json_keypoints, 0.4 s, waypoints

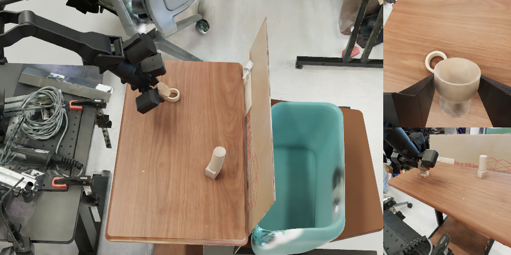R 447 130 66, 55 19 -81, 27 -96 -4, 45. Camera 610 -819 1195, -5 59 -80, 100 8 0
{"arm": {"points": [380.7, 108.1, 163.7, 438.2, 161.6, 67.3, 455.8, 99.3, 65.0]}}

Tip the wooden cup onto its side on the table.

{"arm": {"points": [401.5, 98.7, 170.4, 429.8, 139.3, 57.2, 443.8, 81.9, 55.5]}}
